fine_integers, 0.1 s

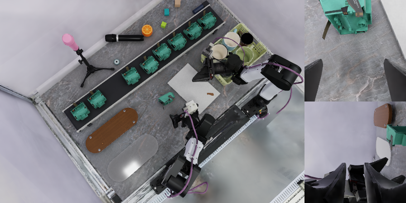R 293 -79 166, 55 84 -3, -1 -3 -100, 26. L 220 69 67, 90 -7 -43, -16 -97 -18, 82. Camera 138 300 1402, 15 -12 -98, -62 -78 0
29254,-7859,16572,-15500,4566,-4557,2556,21983,6864,6732,-25746,3516,-16465,8235

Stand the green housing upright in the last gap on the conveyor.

29275,-7857,16577,-15502,4554,-4574,2568,22428,6432,7059,-23757,1176,-20174,8335
